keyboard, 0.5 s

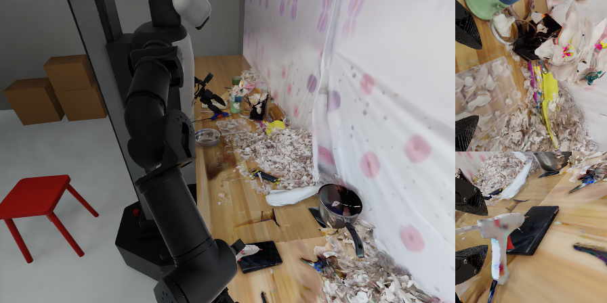R 20 653 362, 36 65 67, -68 67 -28, 45. L -15 648 1255, 81 58 -11, -15 2 -99, 92. Camera 742, 0 61 79, 100 0 0

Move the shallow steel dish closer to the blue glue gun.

R> d1 r1 s2 z9
